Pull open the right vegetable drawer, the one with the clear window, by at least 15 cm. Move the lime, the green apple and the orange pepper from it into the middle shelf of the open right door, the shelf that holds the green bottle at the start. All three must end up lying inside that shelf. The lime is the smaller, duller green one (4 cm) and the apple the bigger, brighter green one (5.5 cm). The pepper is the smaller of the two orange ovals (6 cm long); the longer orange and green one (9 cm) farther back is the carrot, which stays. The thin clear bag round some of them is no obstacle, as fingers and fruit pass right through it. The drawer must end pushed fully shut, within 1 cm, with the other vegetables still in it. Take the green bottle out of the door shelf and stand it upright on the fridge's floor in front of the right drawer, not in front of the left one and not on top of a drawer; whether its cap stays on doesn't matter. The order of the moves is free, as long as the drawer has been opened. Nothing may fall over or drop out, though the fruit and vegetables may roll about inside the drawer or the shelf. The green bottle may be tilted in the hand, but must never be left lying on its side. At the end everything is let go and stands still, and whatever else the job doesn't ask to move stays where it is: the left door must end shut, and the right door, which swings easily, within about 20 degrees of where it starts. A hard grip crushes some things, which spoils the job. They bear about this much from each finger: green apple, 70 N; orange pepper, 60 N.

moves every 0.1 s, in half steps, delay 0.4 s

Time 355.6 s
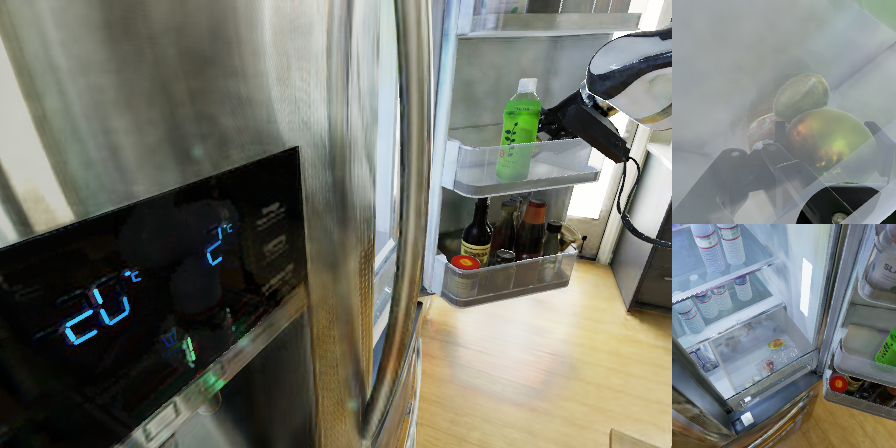C525 R606553464458567561417445503067e647507308

R500492494
R500496494
R498498494
R498498494
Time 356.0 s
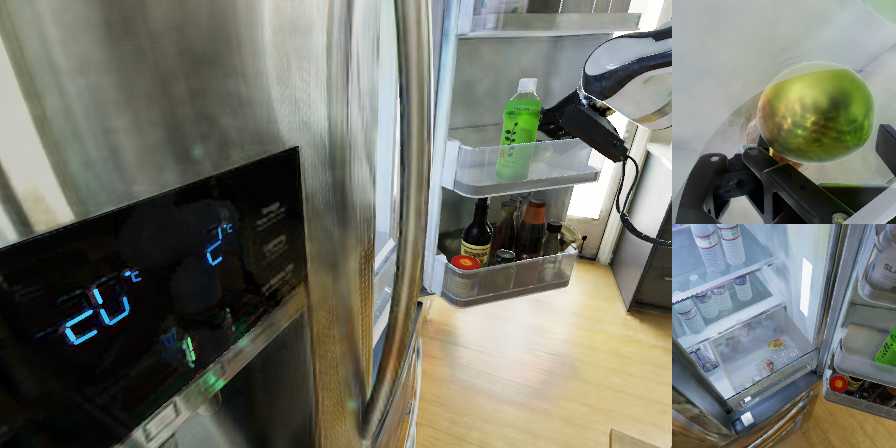C525 R607553465458567562416445503076e646506309

R498500496
R498502496
R498502498
R498502498
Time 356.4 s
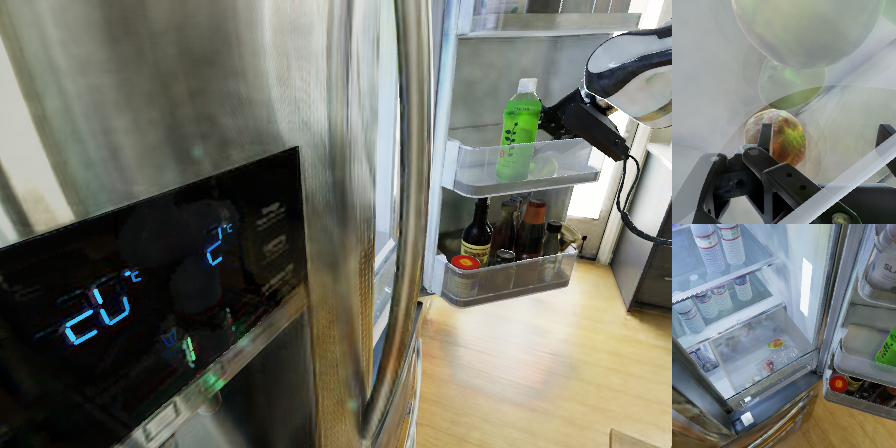C525 R607552465457566561417444503076e647506308

R498504498
R498504498
hold
hold
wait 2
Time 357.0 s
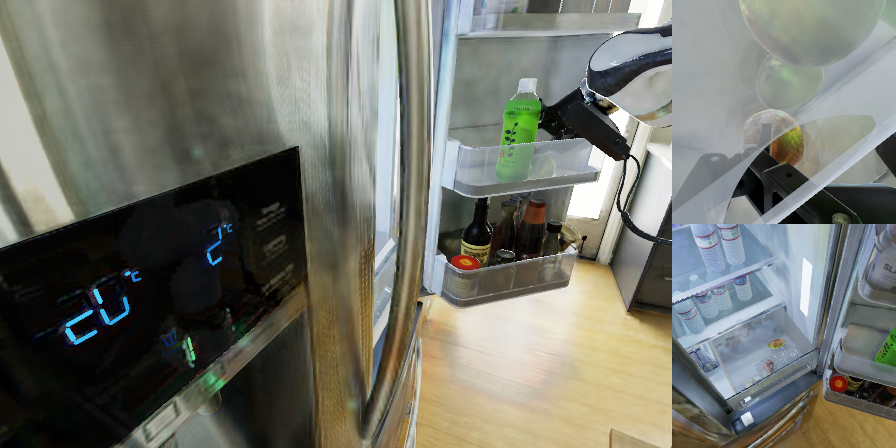C525 R606552464457566561417444502076e647507308

hold
hold
hold
hold
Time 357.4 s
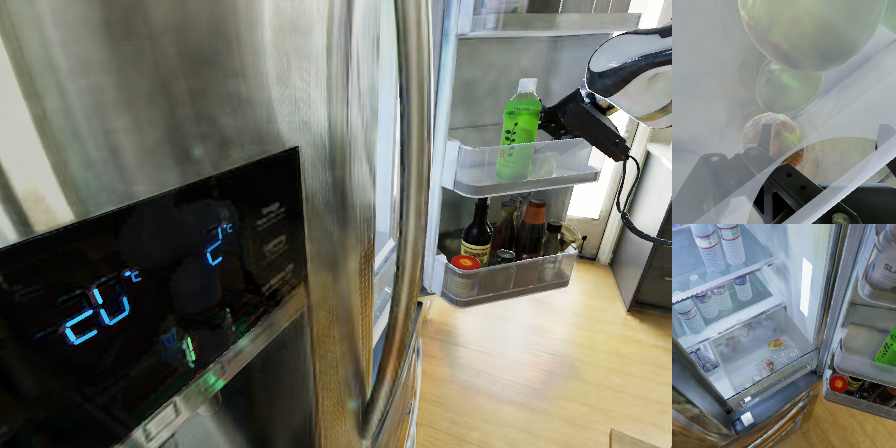C525 R606552464457567561417444503076e647507308

R516470480
R530440460
R540418444502500502500
R544412434502498504500
R540418432502496506500
R534430432502494506500
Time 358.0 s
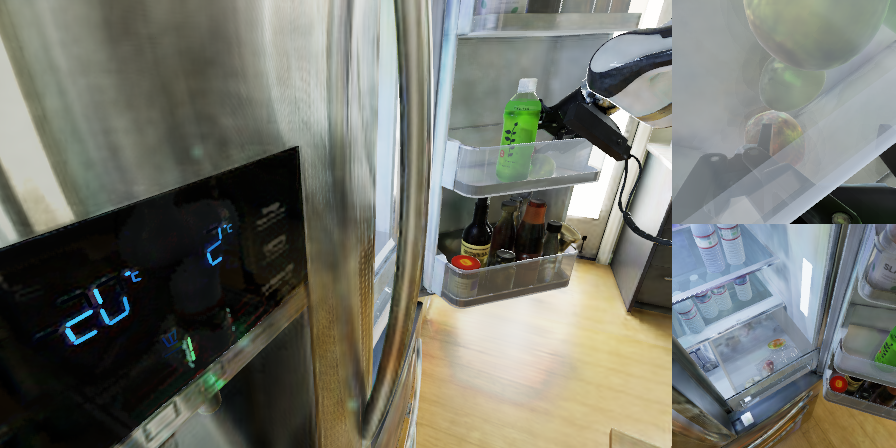C525 R608550463458567562416446502076e649507306

R526438422502492502500
R521442412502490496500
R507452390498484488500
R495460372496478480500
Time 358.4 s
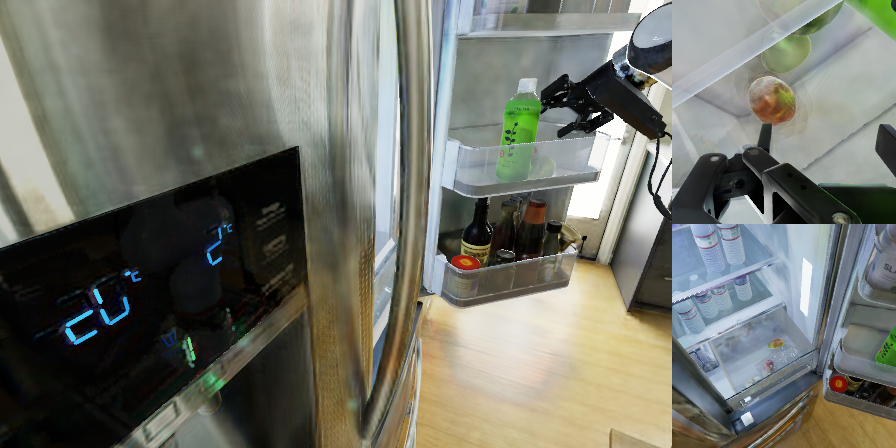C525 R615536455457564563416446499076e655508297

R463490362490472472500
R437516362486468466500
R399550373482462462460
R375574387478460458460
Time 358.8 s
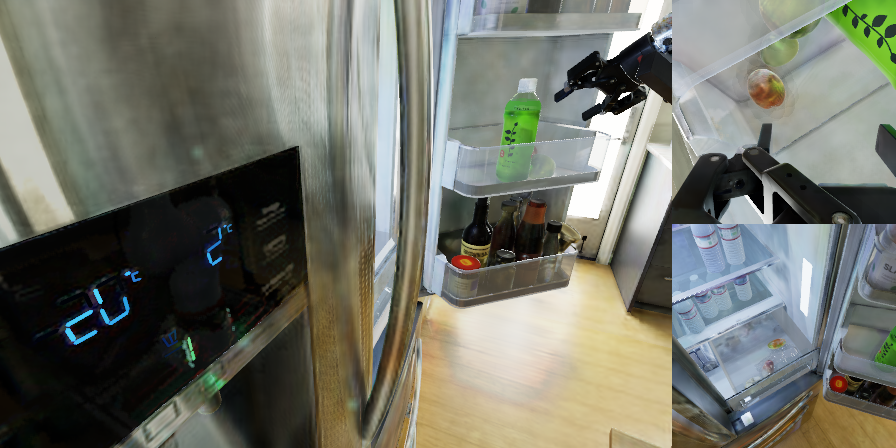C525 R618526441457566562413451491076e661510286

R359592405478458458460
R350602421478458458460
R354604441480458464460
R362602455482460468460
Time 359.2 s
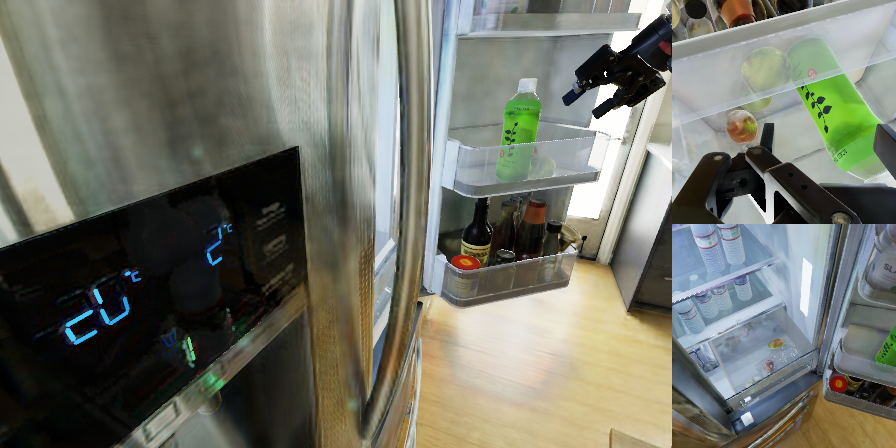C525 R605528420460577549408467477064e663512279

R366606463482460470466
R364608465484458472476
R362614465484458476486
R360618467486458478500
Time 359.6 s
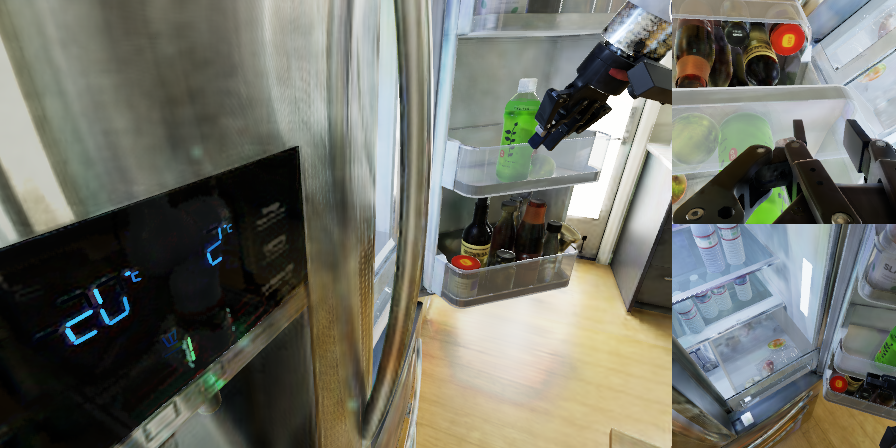C525 R582542408467588535410482460024e659510282

R362622471488458484500
R364624477492460490500
R376626483494462496500
R386626487496466500500
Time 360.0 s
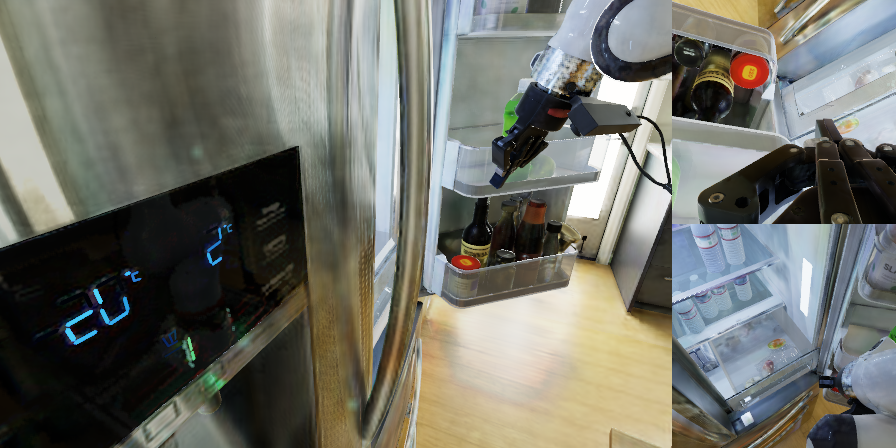C525 R563558401474594523418491443000e651507290

R406618495496470504500
R422612502498474506500
R438604508498480508500
R446602512500484510500
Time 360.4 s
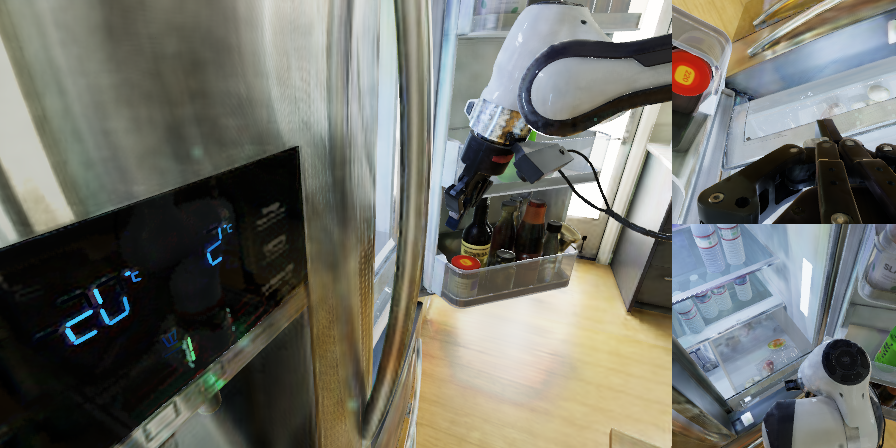C525 R544576396475596516431494428000e641504297

R442608516500486510500
R438614522500488510500
R436594532500494506500
R436572544
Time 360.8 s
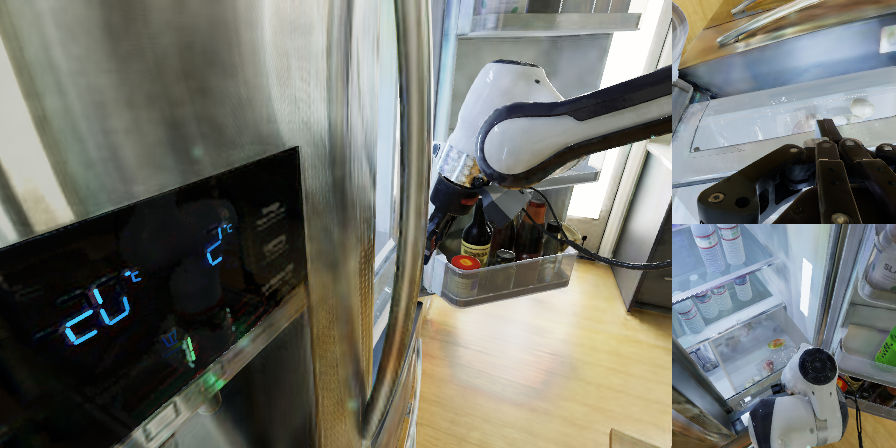C525 R534591395471595512440492421000e632504302

R438530548502502500500
R440496552
R448482546502504502500
R458482538
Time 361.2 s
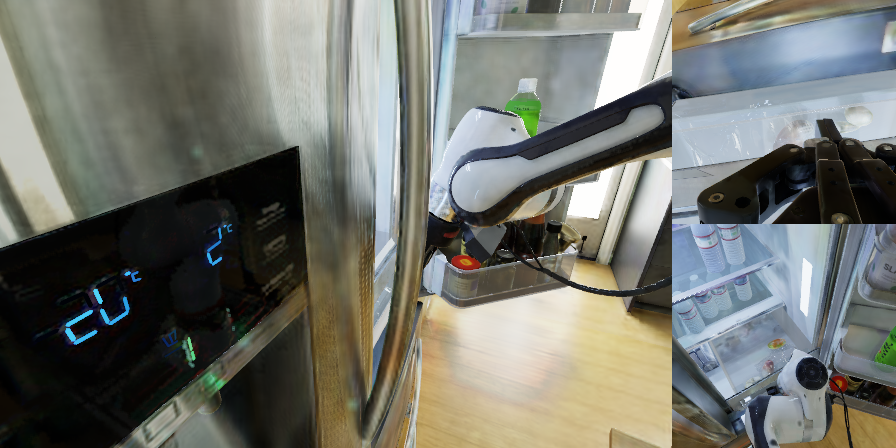C525 R526605396467594510444489418000e623504306

R460492532498502504500
R456496532500502506500
R438496542502502508500
R422498550504500508500
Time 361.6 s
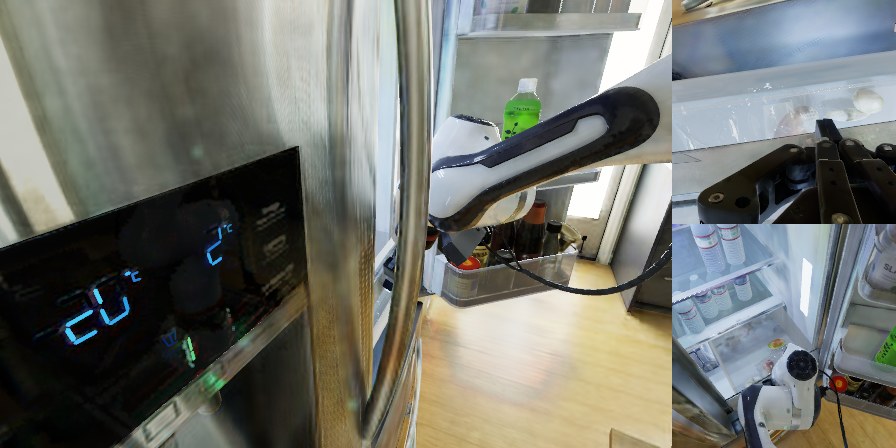C525 R520605401467593512443491418000e615505308

R394498563506500510500
R374500573508500512500
R345502587508502516500
R323504597510502518500e362576561
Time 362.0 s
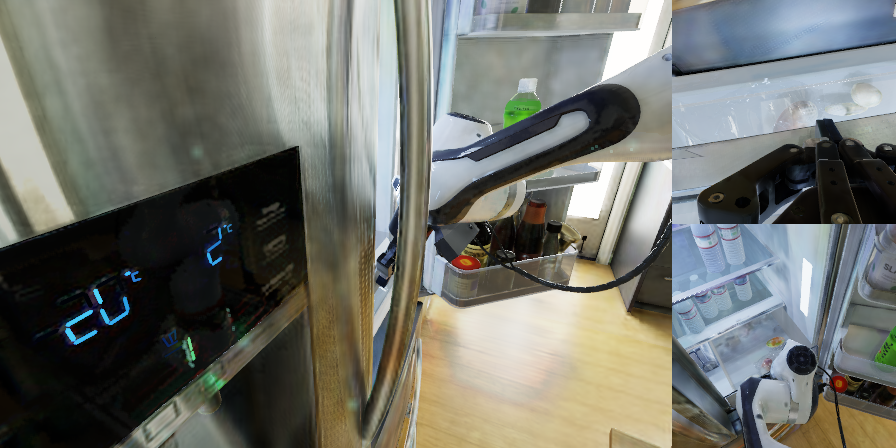C525 R516604403464593512443488418000e610507309

R309506605512500518500e360592573
R303508611512500520500
R315510605510500520500
R329510599510500518500
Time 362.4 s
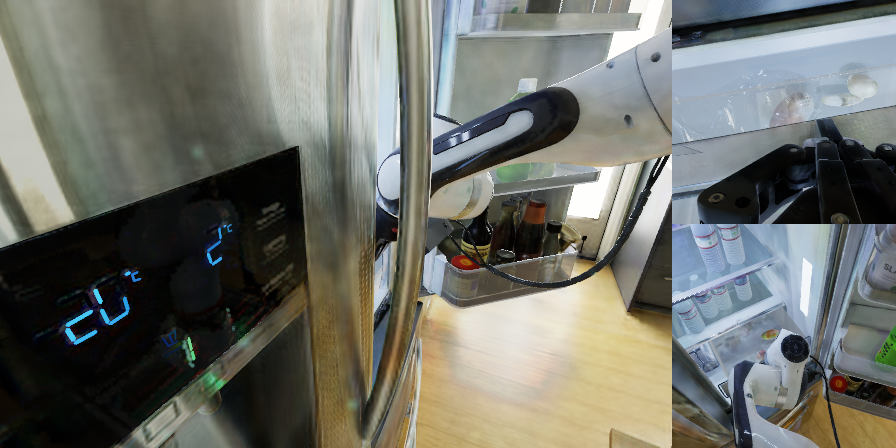C525 R501603410458590513444486418000e598512313

R366510581508500514500
R396510565506500512500
R430510548502502508500
R454508534
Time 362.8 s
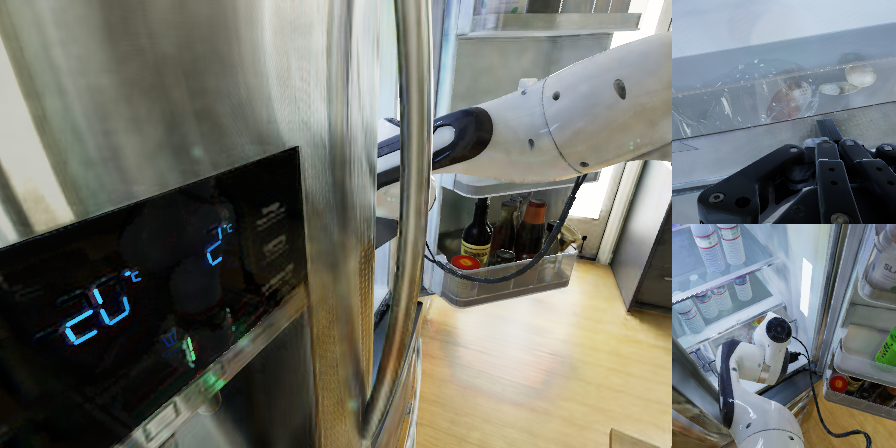C525 R478603421451585517445485418000e585521321

R468506522
R474506516
R478506512
R480506510
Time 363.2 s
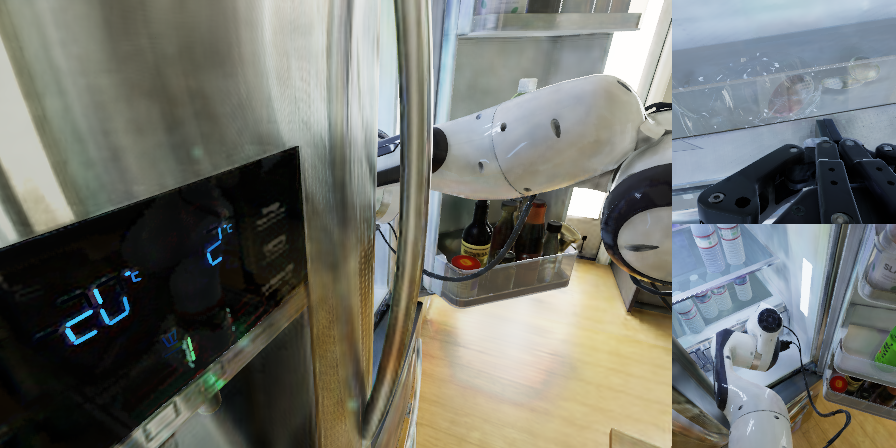C525 R468604427448583520446486417000e577529326

R484506508
R490504504
R494500500
R496500500
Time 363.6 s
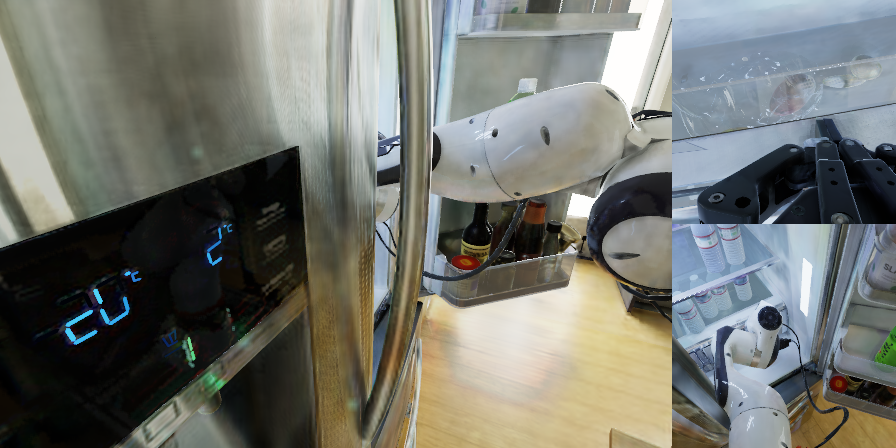C525 R466604429447583519446484417000e576531327

R496500500
R496500500
R496500500
R496500500
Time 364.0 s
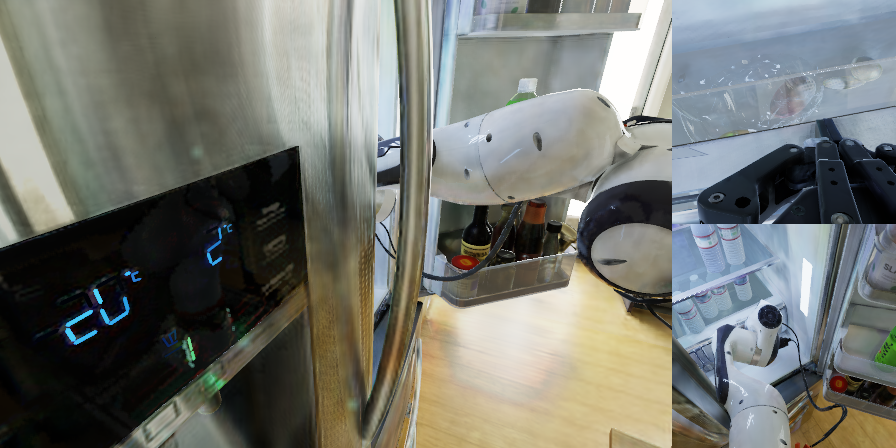C525 R466604429447583518446483418000e576532328

R496500500
R496500500
R496500500
R496500500
R534488482502502500500
R572476464
R620454443504508498500
R662434421504512498500
R693410401506516496540
R709400385506520496540
R709404377506522498540
R701414371504522500540
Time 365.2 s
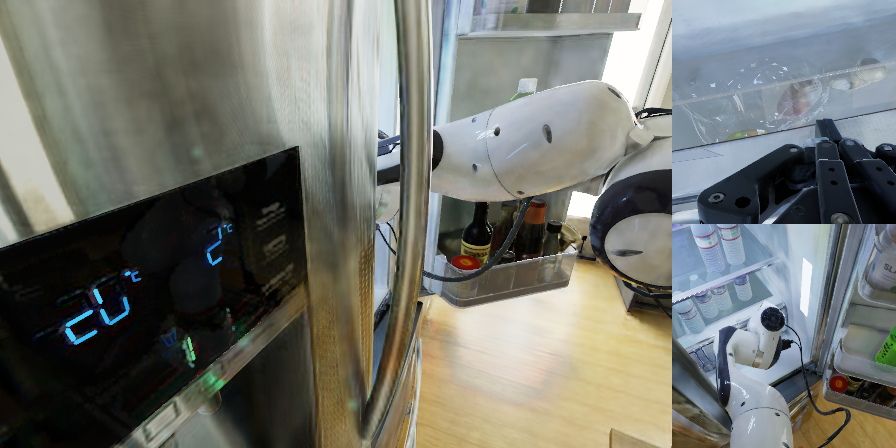C525 R473601429447582522443485419000e581526324

R691426371504520502540
R683432375504520504540
R677434381506518506540
R671432387508518508539
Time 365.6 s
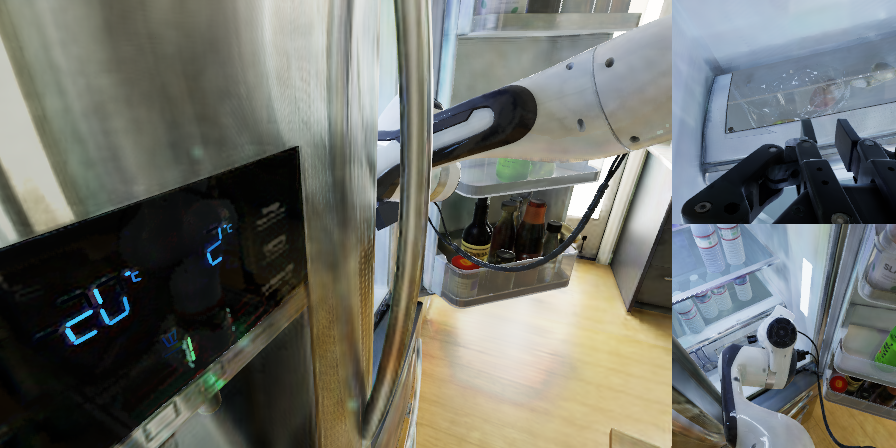C525 R497583423454582535432493427031e601511313

R665434395508516506529
R661438401508514504520
R651446413508512504510
R640454423508510502500
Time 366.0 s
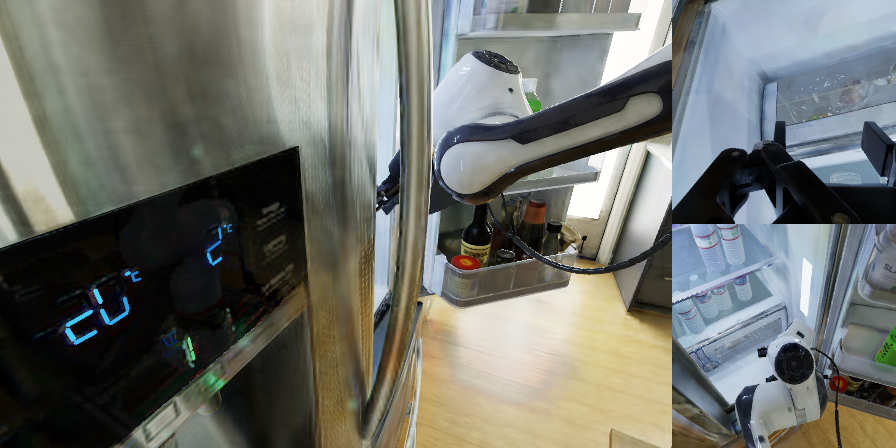C525 R520569414459579545422496437068e627504302

R638460435510510502500
R638460443510510500500
R646454451512512502500
R654448457512512502500
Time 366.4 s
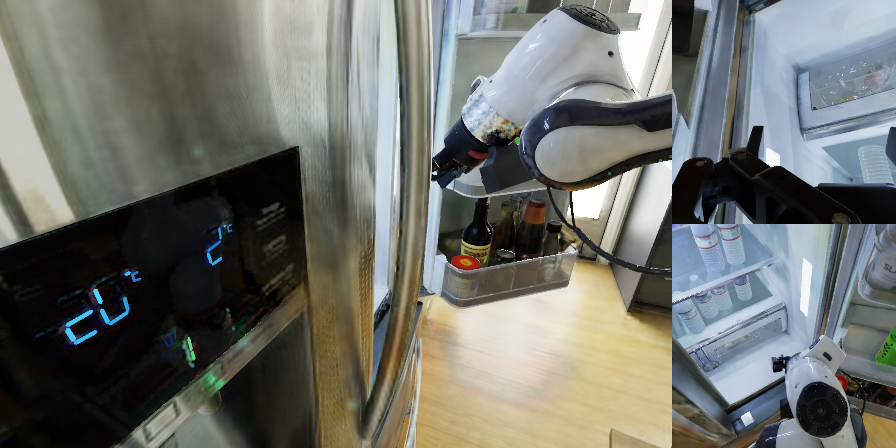C525 R541556408461575554416496445088e646505289

R660444465514512502500
R660444471514512502500
R654448481514510500500
R650452489514506500500
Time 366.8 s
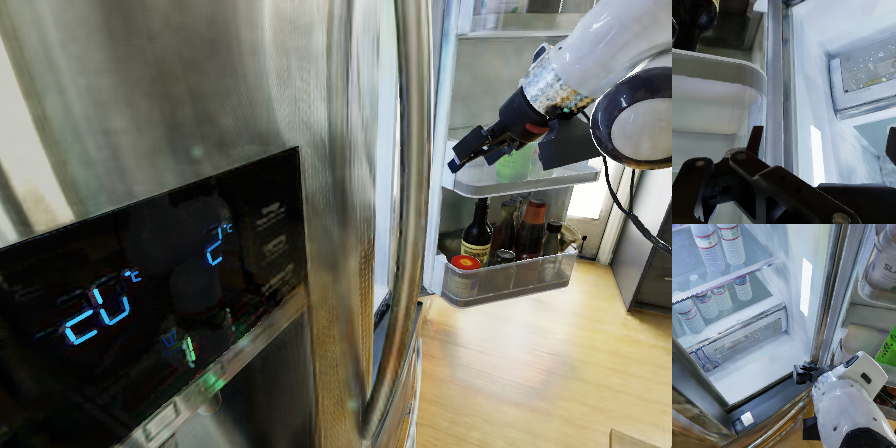C525 R561543408465571561412497453088e657511277

R636458501512504500500
R624460511512502498500
R592474521510500498500
R564486528506498496500
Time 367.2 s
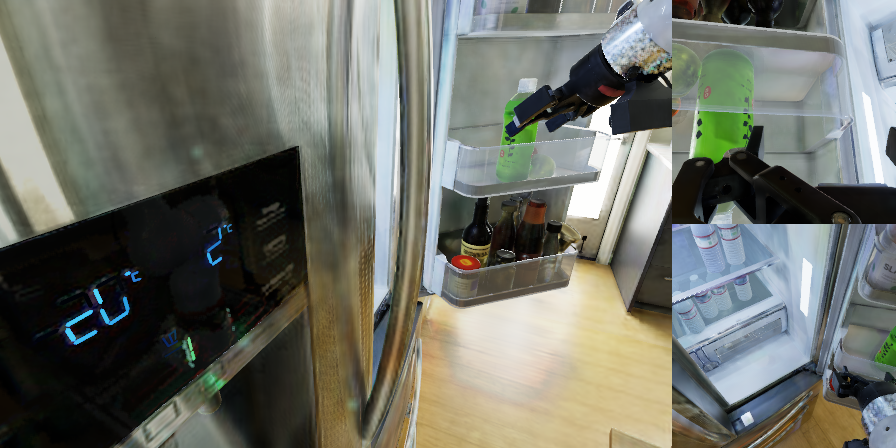C525 R585529409470564570407496464088e664517266

R522508528502494494500
R490524528500492492500
R472534520500490492500
R464538514500488492500
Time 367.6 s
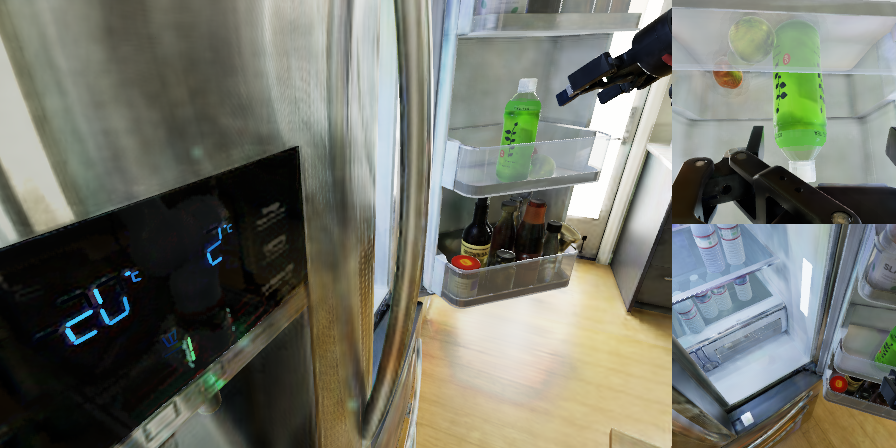C525 R604518413473559576405495470088e666520262

R468534506500488494500
R474528498500488494500
R480524492500488496500
R482524490502488496500
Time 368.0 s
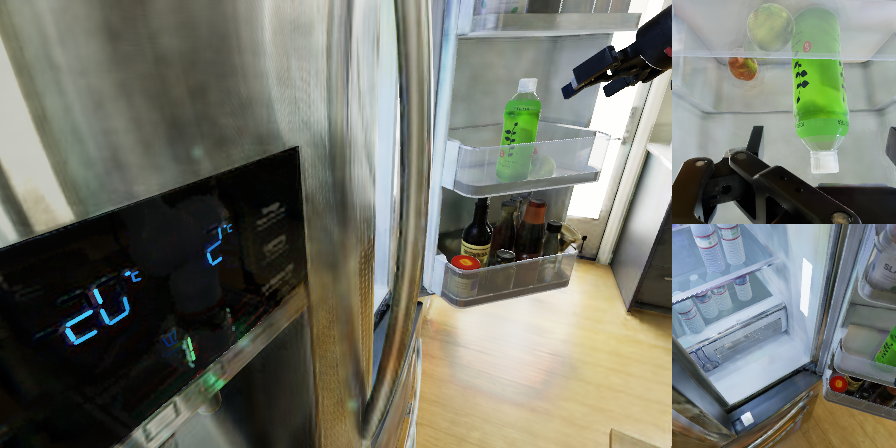C525 R604519417474560576404496471088e665518264

R482526488500488496500
R482526488500488496500
R484526488500490498500
R492522490500492498500
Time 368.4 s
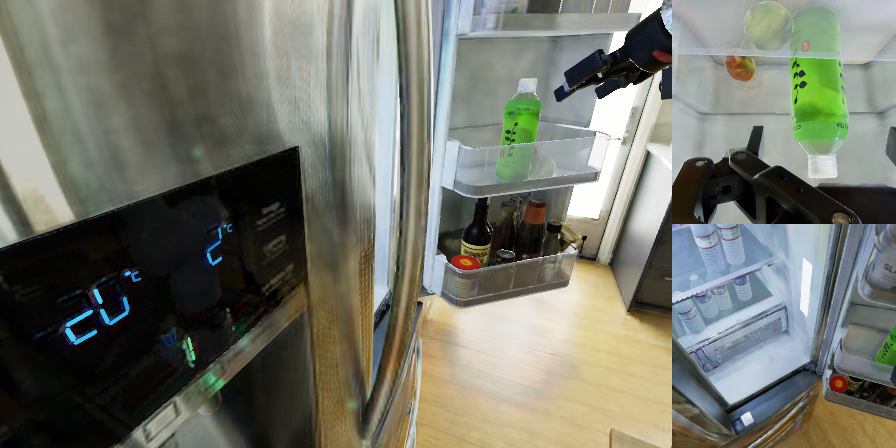C525 R603519418475560576405497471088e664517266

R498514490
R502506490
R502500492
R502498496
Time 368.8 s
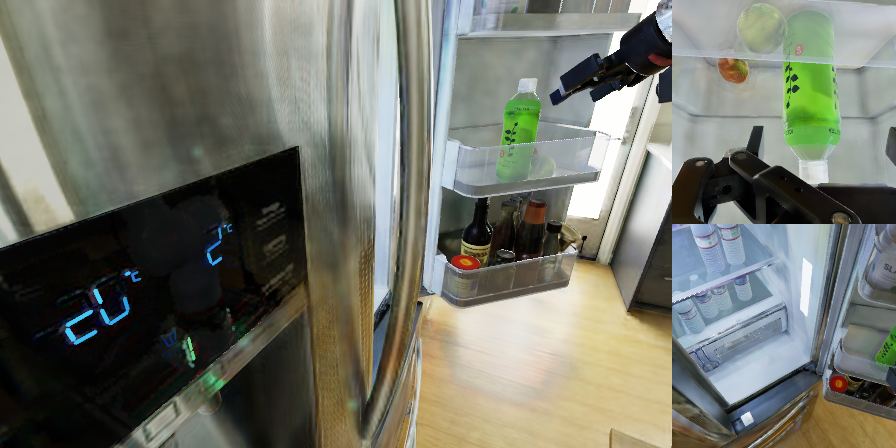C525 R600522418473561575406498467088e665517266

hold
hold
R500500504
R500500504
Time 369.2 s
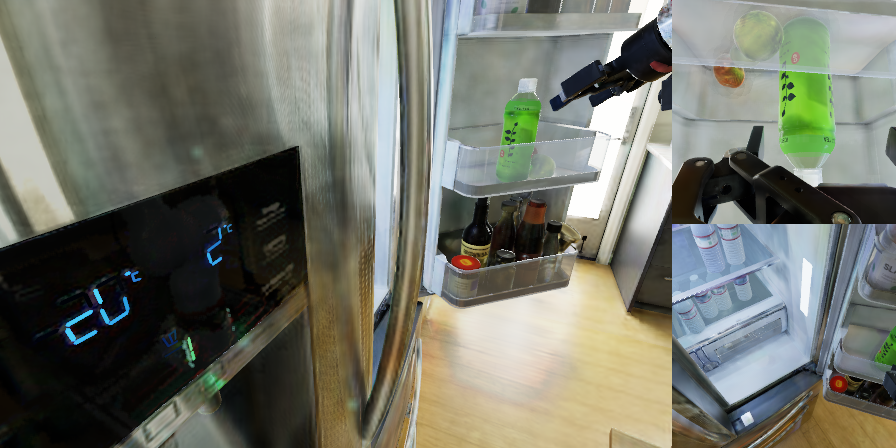C525 R601523416471560574406498465088e666518266

R500500504
R500500504
R500500504
R500500504
R500500504
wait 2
R500496502
R502496502
R502496502
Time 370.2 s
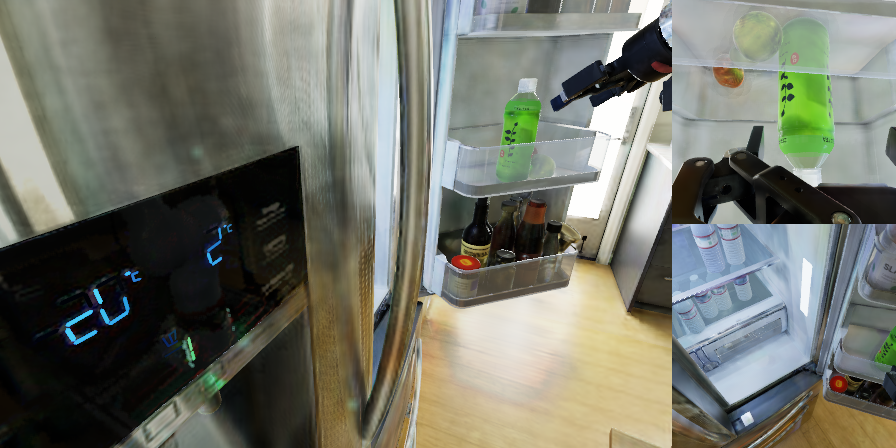C525 R600523416471560574406499465088e666518266

R486520542500504500500
R472544582500508500500
R457568620500510500500
R449584644498512500500
R455574632498510500500
R461558612498508500500
R474530572
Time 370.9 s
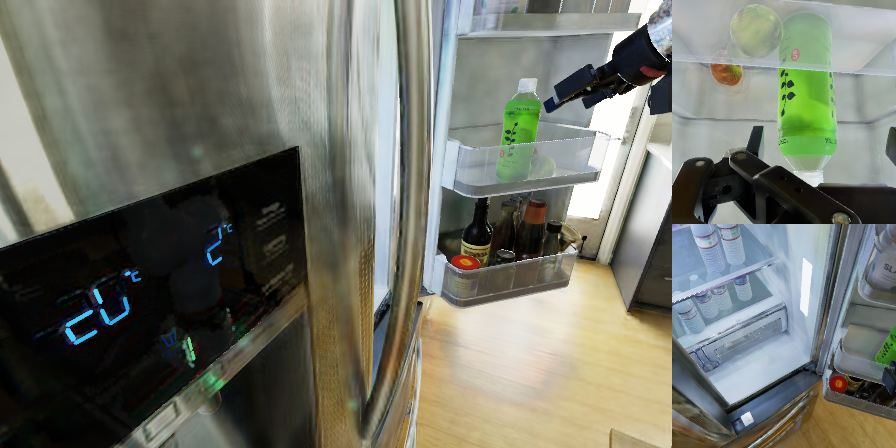C525 R598527423472559575406499466088e662515271

R486508538
R494494516498502506500
R496490502498500508500
R496492498498500508500
